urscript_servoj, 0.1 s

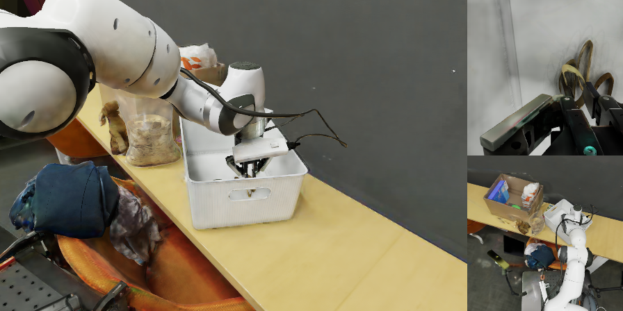R joints -13 66 4 -60 -6 136 -51, 795 -153 38, 15 -4 -99, -66 74 -13, 19. Camera 172 -446 549, 73 42 -54, 52 -85 5
servoj([-0.2282, 1.1454, 0.0656, -1.0493, -0.0970, 2.3779, -0.8879])
rq_move(200)

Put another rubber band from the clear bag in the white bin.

servoj([-0.2263, 1.1462, 0.0689, -1.0442, -0.0934, 2.3781, -0.8870])
rq_move(255)
